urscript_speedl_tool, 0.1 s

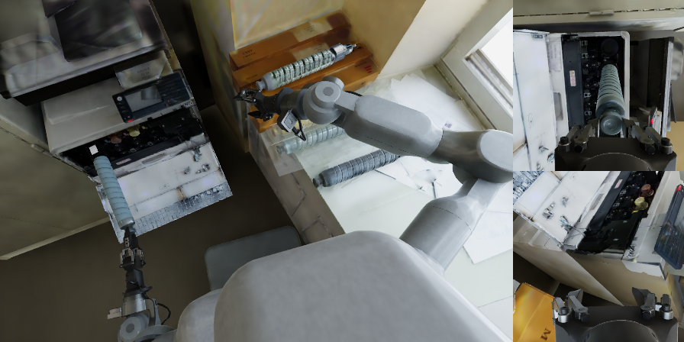R -45 698 481, -66 64 40, -60 -76 23, 75. L -401 829 105, -27 1 96, 1 -100 1, 33. Camera 839, 0 94 35, 100 0 0

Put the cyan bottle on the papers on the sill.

speedl(in_tool([0.119, 0.037, 0.068, -0.18, 0.19, -0.23]), a=5) # right
rq_move(38) # right
speedl(in_tool([-0.145, 0.001, 0.008, -0.01, 0.32, -0.02]), a=5) # left
rq_move(255) # left
